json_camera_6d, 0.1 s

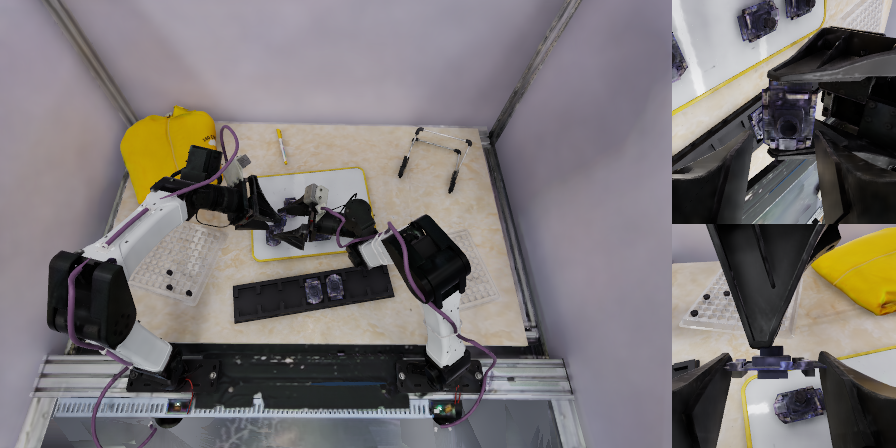R -134 -3 883, -99 -14 -5, 10 -88 46, 64. L -157 -8 871, 70 10 70, 69 -33 -65, 46. Camera 931, 2 -46 -89
{"right": {"position": [-0.134, -0.003, 0.883], "rotation": [0.112, -0.454, -0.884, 0.101, -0.880, 0.464], "gripper": 0.064}, "left": {"position": [-0.157, -0.008, 0.871], "rotation": [-0.165, -0.940, 0.298, 0.691, -0.326, -0.645], "gripper": 0.046}}

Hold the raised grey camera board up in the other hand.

{"right": {"position": [-0.134, -0.003, 0.881], "rotation": [0.116, -0.451, -0.885, 0.100, -0.881, 0.463], "gripper": 0.023}, "left": {"position": [-0.181, -0.018, 0.853], "rotation": [-0.184, -0.938, 0.293, 0.694, -0.335, -0.638], "gripper": 0.046}}
